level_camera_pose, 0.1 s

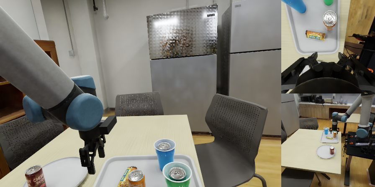R -188 353 493, 0 100 -1, -15 -1 -99, 78. Camera 503, -2 24 97, 99 10 0
R453588373500600499485499401078

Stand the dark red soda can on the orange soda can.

R434586377500600499486500401078
